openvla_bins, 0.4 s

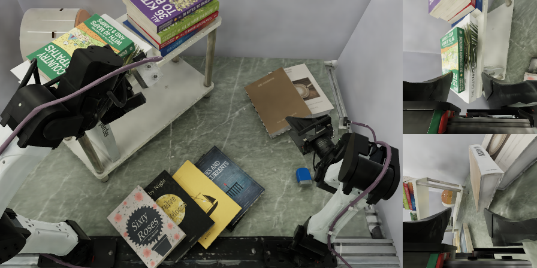R 288 -24 1032, -38 -72 57, 32 48 82, 84. L -208 -108 686, 6 -48 87, 49 78 40, 73. Camera 957, 4 -51 -86

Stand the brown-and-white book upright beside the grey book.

128 128 135 128 133 128 250 128 140 128 126 136 126 255
